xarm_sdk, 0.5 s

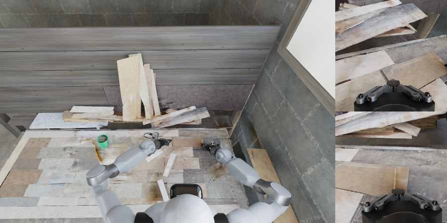R 652 -223 9, 70 29 -65, 27 -95 -13, 0. L 667 23 39, 56 -56 -61, -50 -82 28, 0. Camera -97 48 1228, 67 0 -74, 0 -100 0
right.set_servo_cartesian([651.5, -222.7, 9.1, -168.6, -48.4, 7.5])
right.set_gripper_position(0)
left.set_servo_cartesian([667.2, 22.6, 38.9, 155.3, -47.8, -12.8])
left.set_gripper_position(0)

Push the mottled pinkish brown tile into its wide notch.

right.set_servo_cartesian([653.2, -232.0, 8.6, -169.5, -48.3, 7.3])
left.set_servo_cartesian([668.5, 25.3, 38.7, 155.4, -47.9, -12.8])
